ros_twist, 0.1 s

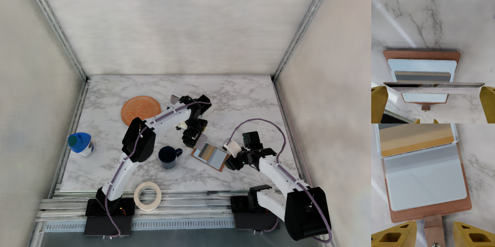R 197 -215 46, 29 38 -88, 74 -67 -5, 33. L 297 -72 70, -13 -23 -97, 87 -50 0, 84. Camera -160 16 970, 51 -3 -86, -2 -100 2

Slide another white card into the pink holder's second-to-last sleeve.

right_twist: {linear: {x: 0.021, y: 0.028, z: -0.002}, angular: {x: 0.19, y: 0.34, z: -0.62}}
right_gripper: {position: 0.032}
left_twist: {linear: {x: 0.000, y: 0.000, z: 0.000}, angular: {x: 0.00, y: 0.00, z: 0.00}}
left_gripper: {position: 0.079}
